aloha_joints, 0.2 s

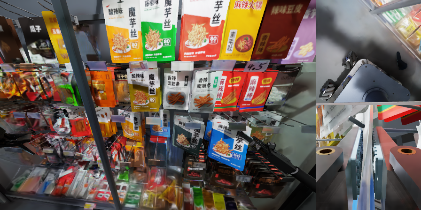R joints -41 0 -78 47 -86 53, 538 -467 142, 63 65 41, 76 -63 -16, 7. L joints -55 -3 -110 76 -126 119, 343 491 197, 29 -1 -96, 60 -78 19, 84. Torso joints 81. Base. Camera 93 -1 503, 93 0 -38, -1 -100 -1
[-0.958, -0.053, -1.923, 1.332, -2.195, 2.079, 1.00, -0.715, -0.008, -1.362, 0.815, -1.508, 0.925, 0.09, 0.081, 0.000, 0.000, 0.000]

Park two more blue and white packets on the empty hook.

[-0.958, -0.053, -1.923, 1.332, -2.195, 2.079, 1.00, -0.732, 0.008, -1.385, 0.870, -1.459, 0.734, 0.05, 0.081, 0.000, 0.000, 0.000]
